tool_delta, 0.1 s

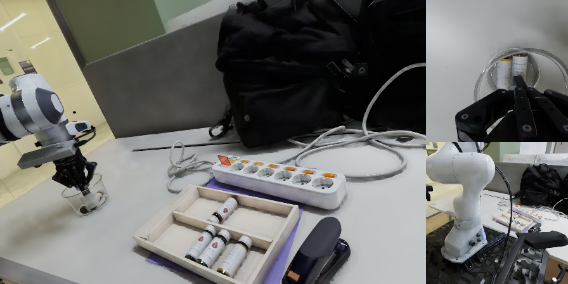R -487 303 655, -3 100 -1, -100 -3 -8, 1. Camera 351, -11 37 92, 95 30 0

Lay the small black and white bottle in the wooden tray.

R498501511500500500499
